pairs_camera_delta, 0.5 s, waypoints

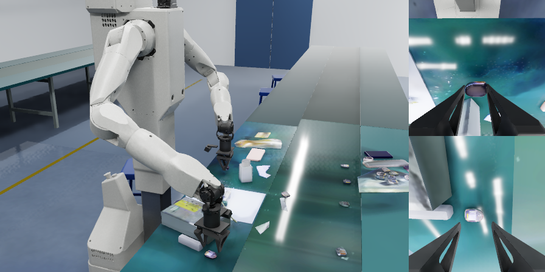R 26 381 1378, 1 94 34, 83 18 -53, 60. L 104 152 1998, 0 94 34, 33 -32 89, 42. Base. Camera 875, 0 -94 -34

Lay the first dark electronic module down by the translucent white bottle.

R: position x=-1 y=+15 z=+9 rotation rx=-0.3 ry=+0.9 rz=+0.2 grip=+1 | L: position x=+0 y=+0 z=+0 rotation rx=-0.1 ry=+0.0 rz=+0.0 grip=-42
